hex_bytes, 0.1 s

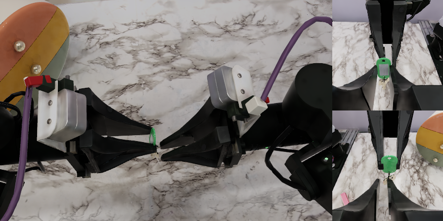R -4 505 155, -99 1 -13, -12 3 99, 14. L -38 477 160, 100 1 10, 10 -3 -99, 21. Camera 754, -2 92 38, 100 2 0

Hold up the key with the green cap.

8017FD8147F67F9804D65800800800800800800FFF
